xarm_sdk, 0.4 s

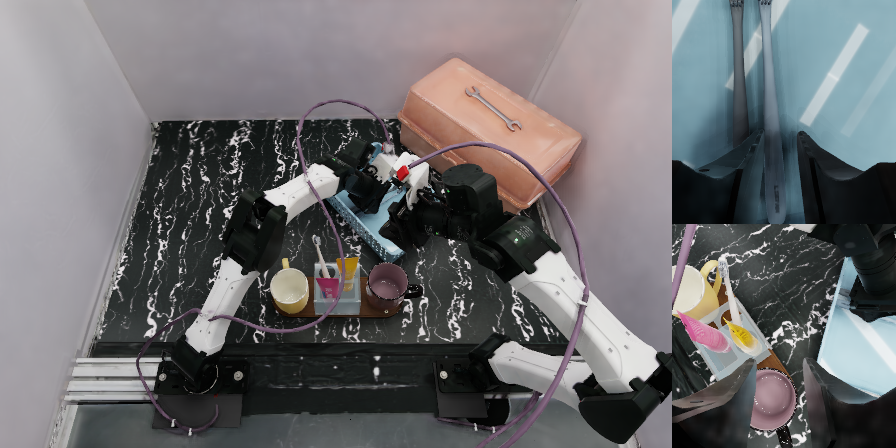R 222 -86 284, 49 72 -49, 82 -57 -2, 35. L 431 -86 25, 23 -59 -78, -85 -51 14, 24. Camera -170 15 943, 51 0 -86, 0 -100 0
right.set_servo_cartesian([221.8, -85.8, 284.1, -177.5, -60.6, 52.9])
right.set_gripper_position(344)
left.set_servo_cartesian([430.7, -86.5, 25.5, 170.0, -38.0, -52.8])
left.set_gripper_position(234)

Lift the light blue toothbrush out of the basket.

right.set_servo_cartesian([221.9, -85.8, 284.4, -177.6, -60.7, 53.0])
right.set_gripper_position(352)
left.set_servo_cartesian([441.4, -95.5, 44.5, 170.8, -42.0, -54.0])
left.set_gripper_position(237)
